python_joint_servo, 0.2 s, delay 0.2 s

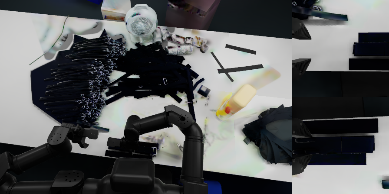R joints -97 -7 108 -110 -132 62 -41, 233 39 54, 0 0 -100, 100 -9 0, 35. L joints -47 96 -57 -151 5 52 -72, 256 315 111, 0 -1 -100, -100 9 0, 42. Camera 79 -48 1267, 39 1 -92, 5 -100 1
right.servo_j([-1.687, -0.130, 1.887, -1.914, -2.312, 1.082, -0.711])
right.gripper.move(0.035)
left.servo_j([-0.822, 1.683, -0.998, -2.635, 0.084, 0.903, -1.262])
left.gripper.move(0.042)

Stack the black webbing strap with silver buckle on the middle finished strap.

right.servo_j([-1.614, -0.134, 1.867, -1.887, -2.281, 1.110, -0.744])
right.gripper.move(0.000)
